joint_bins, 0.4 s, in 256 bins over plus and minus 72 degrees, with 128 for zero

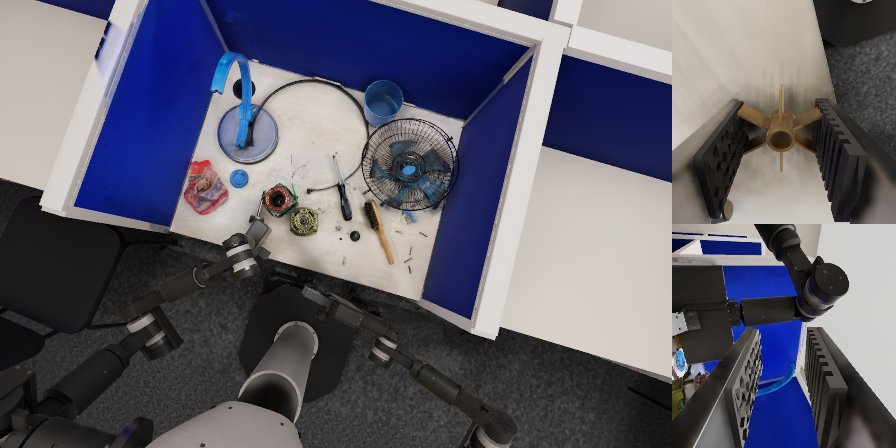R joints 118 -66 0 84 27 46 94, 332 -16 176, 19 92 33, -6 -33 94, 22. L joints 61 96 -44 -83 -17 107 59, 408 183 13, 0 0 -100, -95 32 0, 32. Camera 435 -57 1228, 9 2 -100, 28 -96 0

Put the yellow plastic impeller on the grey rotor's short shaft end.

128 128 128 128 128 128 128 69 125 129 120 120 120 135 128 64
